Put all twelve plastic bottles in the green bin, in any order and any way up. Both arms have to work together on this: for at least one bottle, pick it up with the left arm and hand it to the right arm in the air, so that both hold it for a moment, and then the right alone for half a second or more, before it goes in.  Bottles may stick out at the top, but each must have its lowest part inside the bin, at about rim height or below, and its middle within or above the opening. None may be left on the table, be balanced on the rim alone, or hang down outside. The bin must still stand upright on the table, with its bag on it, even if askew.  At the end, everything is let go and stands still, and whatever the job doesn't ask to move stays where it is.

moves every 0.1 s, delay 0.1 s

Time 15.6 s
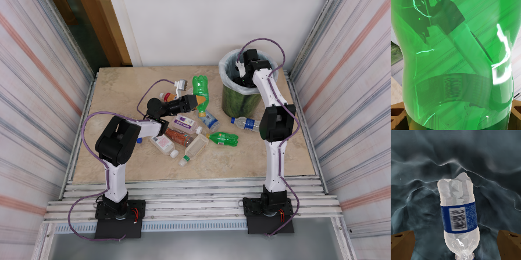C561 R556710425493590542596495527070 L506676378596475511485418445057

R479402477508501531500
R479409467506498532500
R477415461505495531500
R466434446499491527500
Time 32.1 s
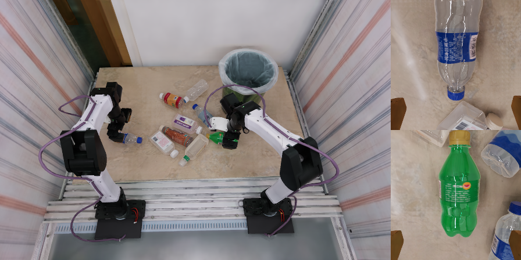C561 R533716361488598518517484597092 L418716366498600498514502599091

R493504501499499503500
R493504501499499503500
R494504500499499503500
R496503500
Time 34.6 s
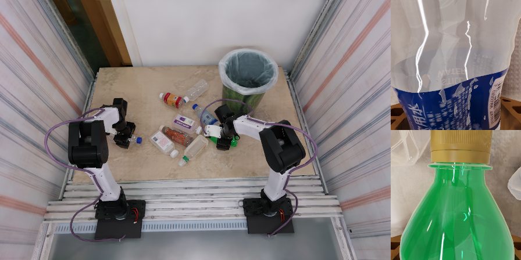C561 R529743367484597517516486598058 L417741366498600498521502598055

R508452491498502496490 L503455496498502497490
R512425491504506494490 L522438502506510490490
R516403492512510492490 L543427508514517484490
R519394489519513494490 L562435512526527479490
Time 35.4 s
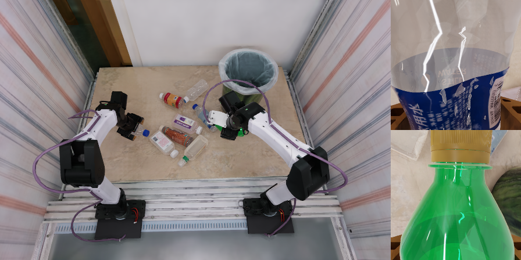C561 R532701364489591539526465590058 L433722370522595524546468583055

R523407509516517502490 L581430519547538474490
R522414522514518504490 L580426515548538474490
R522421531513518505490 L579425511549538473490
R522431543512518508490 L577426507549538473490
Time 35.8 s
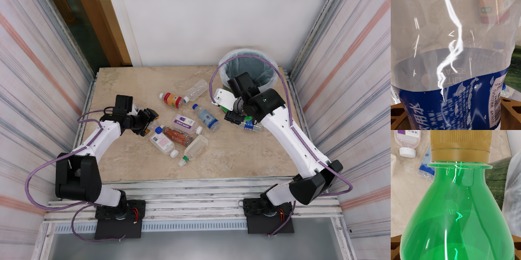C561 R534671369487581558540451578058 L452711374551574543557433548055

R521435549513517511490 L577424504550538472490
R518440559514515518490 L575424500549537472490
R513443567516514524490 L574427497548537472490
R514457578516515532490 L570426493546536472490
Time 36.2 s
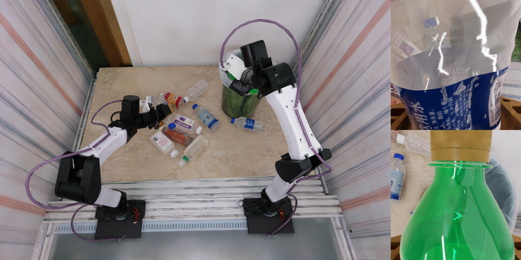C561 R540651388489570571558447562058 L471700377578542546546411502055

R514466587517515537490 L566421489546535471490
R518501580508518539490 L562415484547534471490
R521526570499519540490 L560409483549534471490
R519529541496515529490 L556416481547532473490
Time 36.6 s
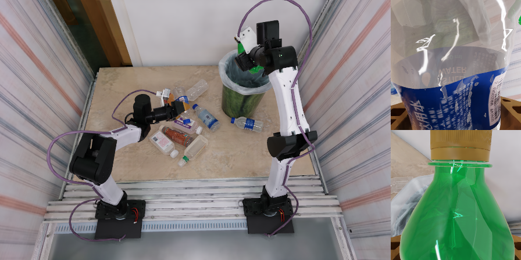C561 R549651414485561577582464545058 L490691380595509530520409463055

R516521522496511518490 L551430477542529476490
R506502508501506510490 L536459482527520483490
R500488505505503506490 L524482491513511490490
R497485504506502504490 L512488493506506494490
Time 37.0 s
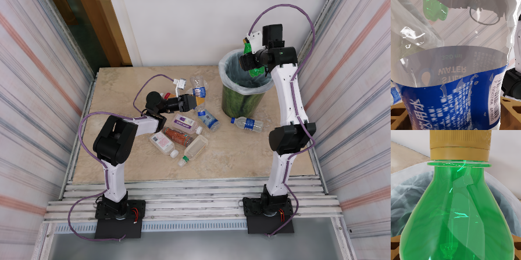C561 R555662421484566573591482536058 L505680381598484508493423436055

R498482504506501503490 L507485492505505496490
R498482504506501503490 L506479490507504496490
R498482503506501503490 L506478490507504496490
R499483503506501503490 L506479490507504496490
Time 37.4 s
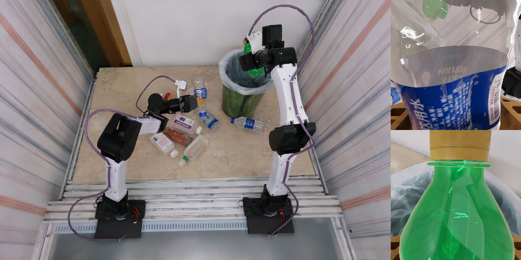C561 R555663421484566573592483536058 L506682382598483507491423437055

R499484503506501502490 L506480491506504497490
R499486501505500501490 L506483491505504497490
R500489499503500501490 L504490492503503499490
R500491498 L502495494
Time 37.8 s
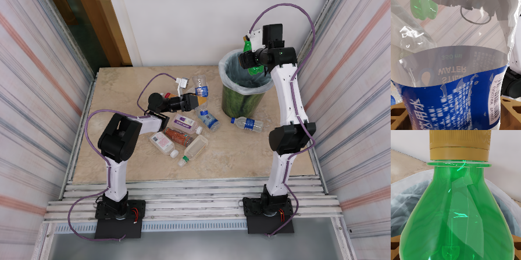C561 R555661422483563576593484534058 L507678380598480504487426434055

R500493497 L500498497
R500497497 L500498499
R501500497 L500497499
R501500497 L500497499
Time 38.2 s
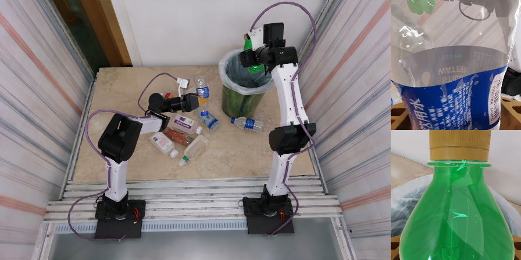C561 R555659422483562577593484534058 L508678380598480502486427434055

R500500497 L500497500
R501500497 L500497500
R501500497 L499497500
R501500498 L500497500
R500501498 L500498500
R500501498 L500498500
R500501498 L500498500
R501502498 L499498500
R500502499 L500498500
R500503499
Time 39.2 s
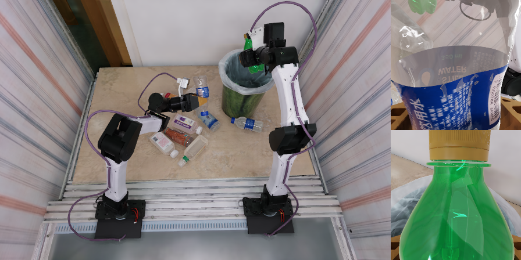C561 R555658422483561577593484534058 L508677379598480502486426434055

R500503499
R500503500
R500502500
R500502500
R502516497493500499490
R504530494485500499490
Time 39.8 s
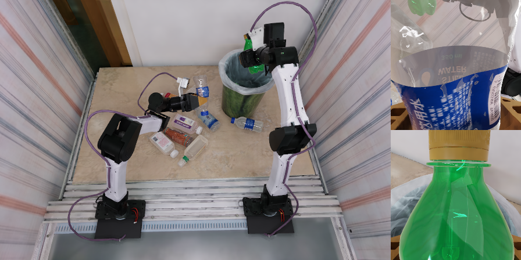C561 R555658421483562576593484534058 L508677380598480502486426434055

R505553499479500498490
R504575509474500497490
R508610511468500492490
R512629509465499488490
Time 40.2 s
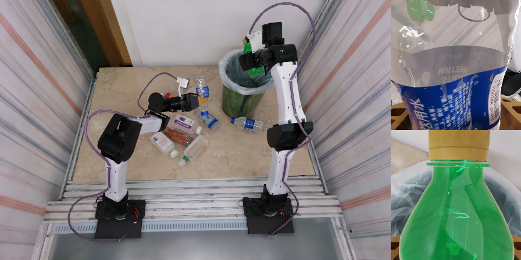C561 R555666421483572568592488536058 L508677380598480502486426434055

R514625503469499485490
R515611505477499484490
R513587507486499487490
R510567513494498490490
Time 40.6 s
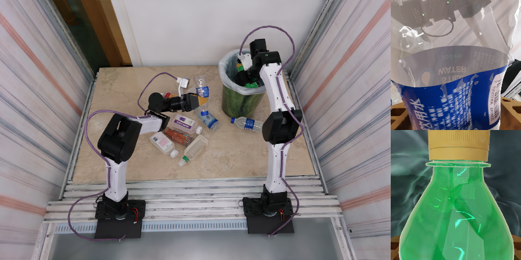C561 R557699421490590543591491541058 L508677380598480502486426434055

R509551512497498492490
R508544509496499494490
R507535506496499494519
R506530505496499495519
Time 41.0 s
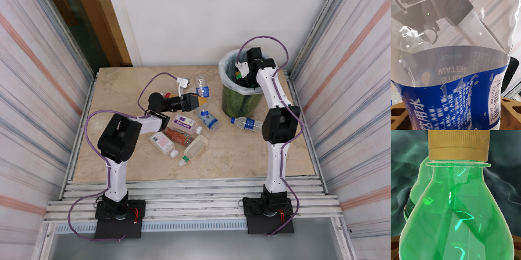C561 R558709422492592539590489542058 L508677380598480502486426434055

R506529505496499495517
R506529504496500495500
R506530503495500495500
R506530503495500495500
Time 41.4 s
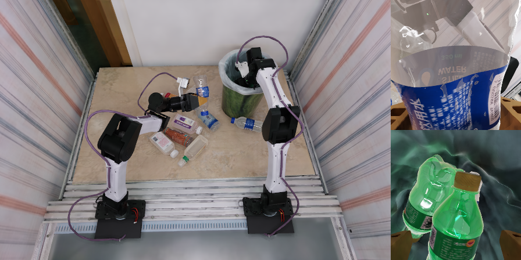C561 R558709422493591540590488543075 L508677380598480502486426434055

R502523500495500499500
R496511498497501503500
R495500498499501504500
R496495499500501503500
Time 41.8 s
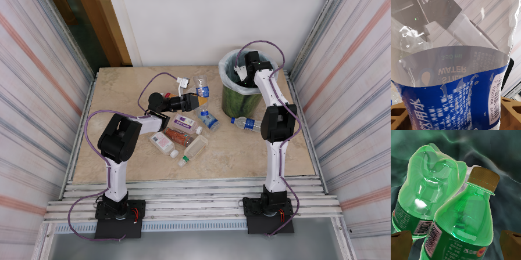C561 R559716422495593536589488543075 L508677380598480502486426434055

R496495499500501503500
R496495499500501503500
R496495499500501503500
R497495499500501503500
R497495499500501503500
R496495499
R497495499
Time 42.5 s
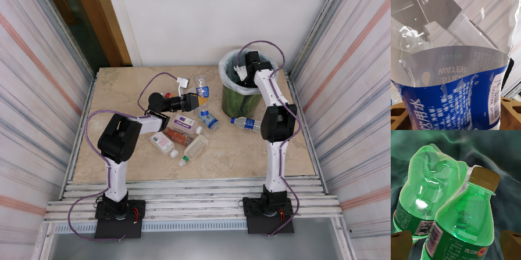C561 R558716422494593536590489543075 L508677380598480502486426434055

R498495499
R500496499
R500497499
R500497499
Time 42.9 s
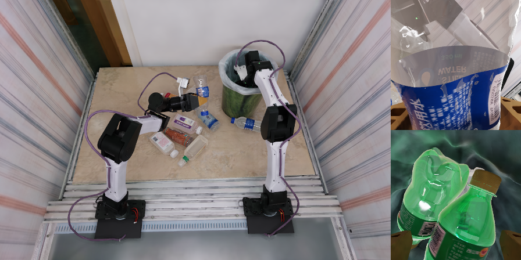C561 R558715423493593536590491542075 L508677380598480502486426434055

R500498499
hold
hold
hold
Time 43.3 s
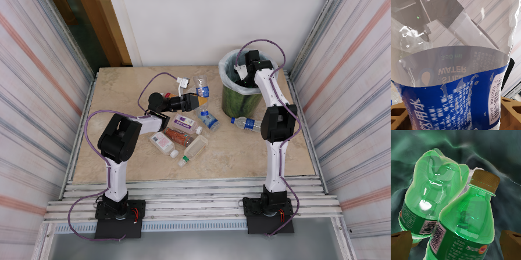C561 R558715422492593536590491542075 L508677380598480502486427434055

hold
R492482501502501507500
R484464502504503515500
R478441502506504523500
R477428501507504528500
R480415490509502531500
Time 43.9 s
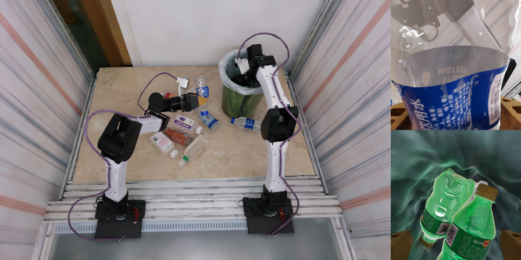C561 R553702424481589542592501540075 L508677380598480502486427434055

R481409481509500532500
R479425461502498529500
R474426449501495525500
R464430433499491521500
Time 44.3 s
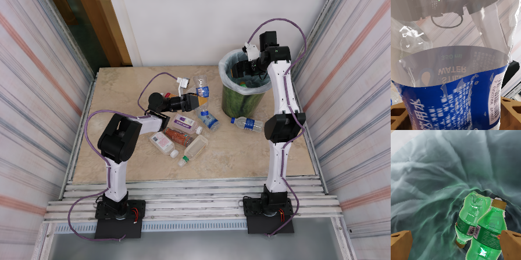C561 R549681420459577548589524539075 L508677380598480502486427434055

R457434426498489517500
R453432427501487516517
R451429429503485516517
R454446440502484518509
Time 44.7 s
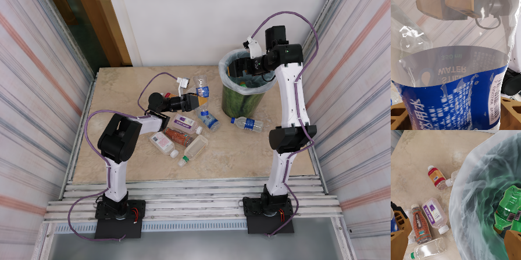C561 R538659400442569545580537547087 L508677380598480502486427434055

R459461449501484519500
R464480460502484520500
R466484475508484522500
R470494485510488520500
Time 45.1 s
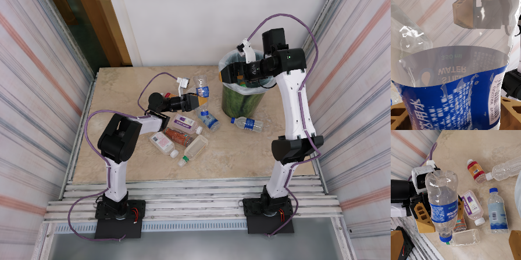C561 R527652384427559533566552555092 L508677380598480502486427434055

R473500489510490518500
R477509498508495509500
R480514508506498502500
R486505511507499500500
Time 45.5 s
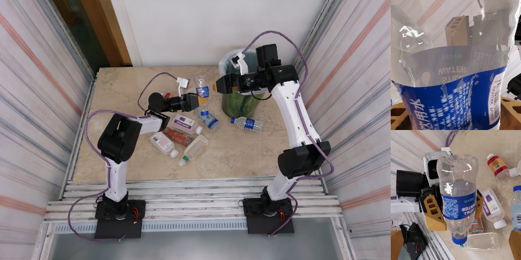C561 R521660380418551526556560557092 L508677380598480502486427434055

R493501510507500500500
R498502510506501500500
R499503509505501499500
R499502507504501499500
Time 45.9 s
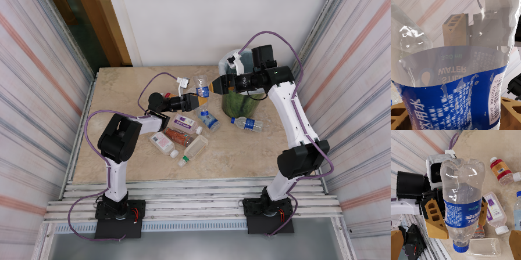C561 R519660381417550527555559559092 L508677380598480502486427434055

R499501507504501499500
R499502506503501500500
R499501504
R499500502
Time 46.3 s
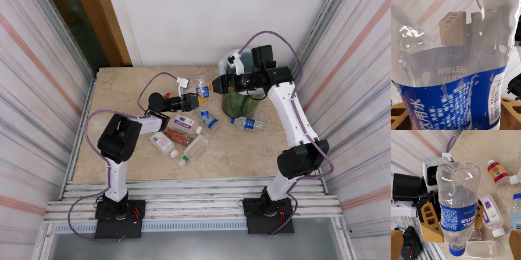C561 R519661383418550529556557560092 L508677380598480502486427434055

R499498500
R499498499
R500499498
hold
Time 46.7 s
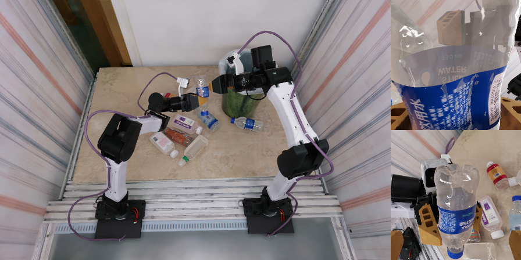C561 R518661383418549529556557561092 L508677380598480502486427433055

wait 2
R500498499
R500498499
R500498499
R492511511500503499500
R484523523499506497500
R473530527499505498500
R467532528499504498500
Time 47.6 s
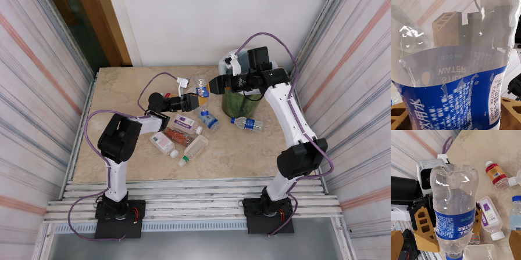C561 R515663384419550530557556560092 L508677380598480502486427433055

R468533525498503499500
R471530522498503499500
R476526516498502499500
R479524513498501499500
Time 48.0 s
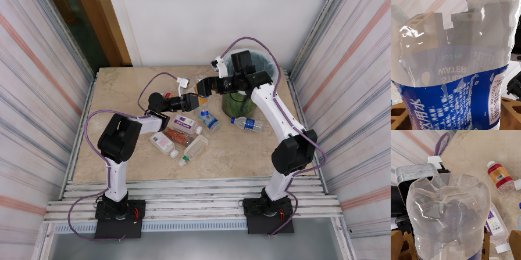C561 R505670388420552530558557558092 L508677380598480502486427433055

R486521510498501499460
R493518510498501499460
R497515510498501498460
R498513510498501499460
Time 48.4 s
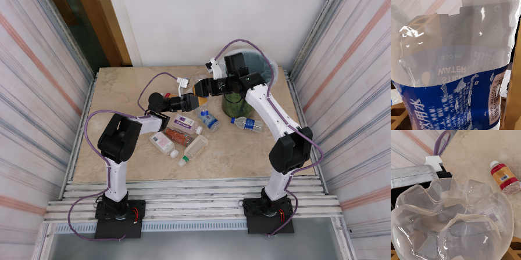C561 R501673389420552529558557558052 L508677380598480502486427433055

R498513510498501499460
R498513510498501499460
R498512509499501499460
R499511508
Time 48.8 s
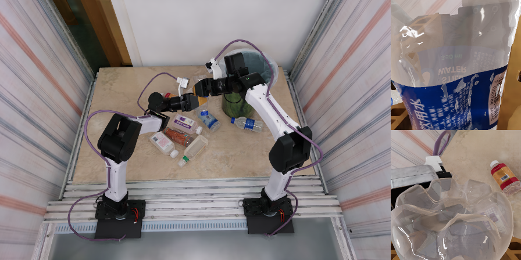C561 R501673389419551529557558558050 L508678380598480503487426434055

R499509506 L501497497
R500508505 L501496496
R500508505 L501496496
R500508505 L501496495502501498527
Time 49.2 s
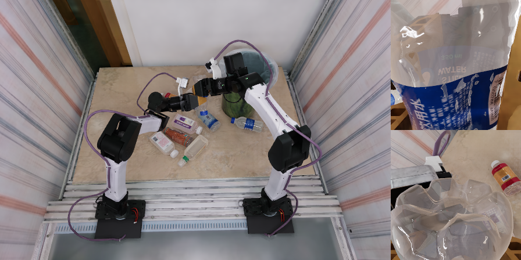C561 R501674390419551528557559557050 L507678380598481503488425435055

R500508505 L501495493503502498527
R516493502498504494490 L485505492501502500535
R532474495496506492490 L469516493498501503512
R549451504498516490490 L450528497493495510506
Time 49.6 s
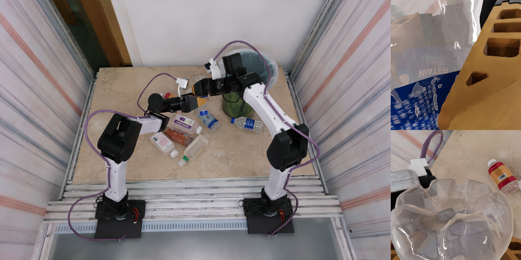C561 R501676391421554529560558555050 L507678378598479502486427433089

R561436512502524489490 L436534504487488516500
R568432521506530491490 L429531506489477521500
R570438526507532493490 L431532504491471525500
R575454534507532496490 L436537496491470528500
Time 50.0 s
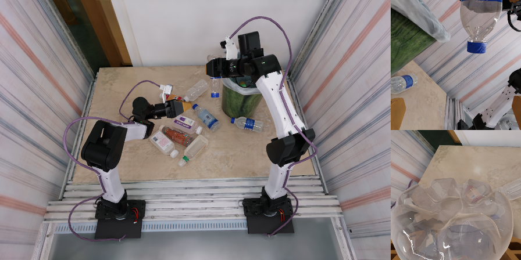C561 R517653400435554553576547545050 L489683376598491517504422437092

R578464541509532498490 L437543493489470530500
R584474549512533498490 L433549488487470533500
R586475556516533498490 L429552483485470535500
R578505552509532494490 L423549477486469538500
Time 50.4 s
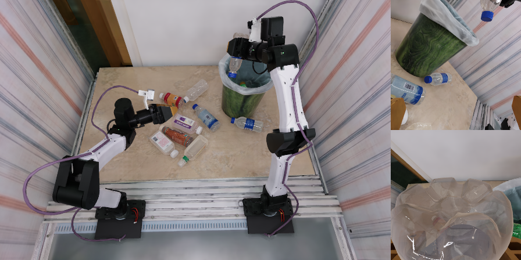C561 R540645416458550576589540522050 L472682372588512546540429442092

R570532545502532491490 L418546472486468540500
R537529518497519493490 L412535467487466543500
R509514499498508497490 L407524465488465545500
R498490491 L406514463488465545500
